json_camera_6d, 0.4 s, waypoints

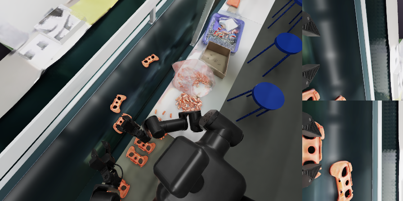R -216 149 997, -68 -20 70, 53 -79 29, 58. L -323 284 869, -55 -36 75, 73 -64 23, 59. Camera 1018, 0 -34 -94
{"right": {"position": [-0.216, 0.149, 0.997], "rotation": [-0.500, -0.573, -0.650, 0.533, -0.795, 0.290], "gripper": 0.058}, "left": {"position": [-0.323, 0.284, 0.869], "rotation": [-0.397, -0.678, -0.619, 0.734, -0.639, 0.230], "gripper": 0.059}}

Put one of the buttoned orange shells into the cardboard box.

{"right": {"position": [-0.216, 0.150, 0.998], "rotation": [-0.500, -0.573, -0.650, 0.530, -0.795, 0.294], "gripper": 0.028}, "left": {"position": [-0.324, 0.284, 0.869], "rotation": [-0.397, -0.678, -0.619, 0.733, -0.640, 0.231], "gripper": 0.060}}
